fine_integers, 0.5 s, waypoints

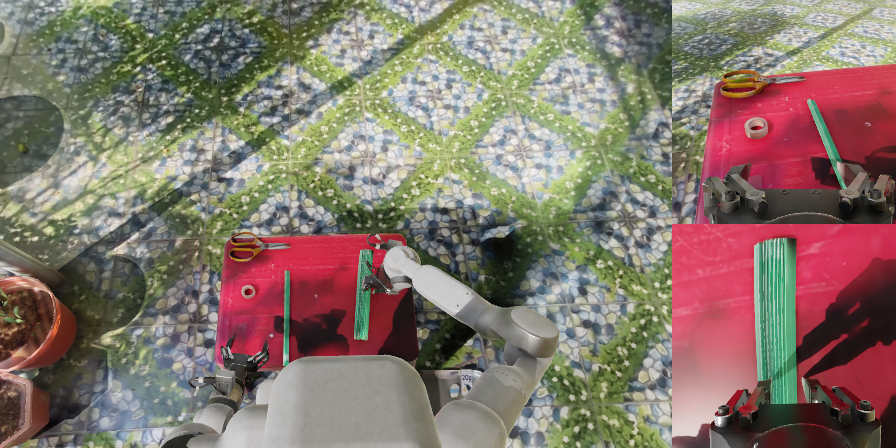R 446 -143 19, 3 23 -97, -11 -97 -23, 31. L 291 208 113, 79 -13 -60, -15 -99 2, 88. Camera 59 -16 1387, 42 -2 -91, -2 -100 1
44635,-14268,1893,-29072,1652,-194,3133,29128,20765,11280,27362,-1990,13554,8780

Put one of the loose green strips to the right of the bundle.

44537,-14152,1474,-29169,1670,-111,2641,29128,20765,11280,27362,-1990,13554,8780
